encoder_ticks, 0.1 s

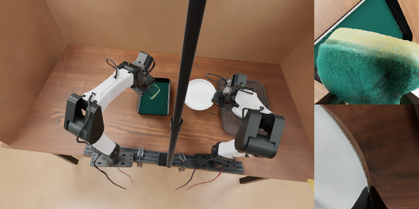R joints -14 79 48 -37 -17 15, 300 -272 110, 41 20 -89, -36 -86 -36, 2. L joints -26 86 71 -49 -2 -76, 328 94 188, 40 -18 -90, 68 -60 42, 48. Camera -185 49 870, 52 -1 -86, 2 -100 2
1889,2948,2593,1626,1856,2223,2,1749,3030,2861,1485,2030,1183,48

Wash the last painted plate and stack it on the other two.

1806,3002,2657,1575,1796,2131,0,1753,3059,2889,1472,2045,1243,44
